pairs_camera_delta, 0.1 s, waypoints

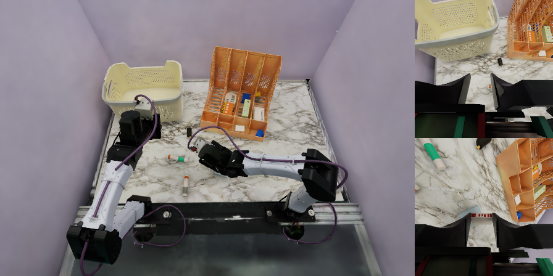R 45 82 933, -25 -22 94, 56 -83 -5, 52. L -219 -54 858, 13 -55 83, 99 12 -7, 53. Camera 944, 0 -50 -86

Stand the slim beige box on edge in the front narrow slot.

R: position x=+2 y=-53 z=-7 rotation rx=+11.0 ry=-4.4 rz=+15.4 grip=-3 | L: position x=-1 y=-1 z=+0 rotation rx=-0.1 ry=-0.2 rz=-0.1 grip=-1
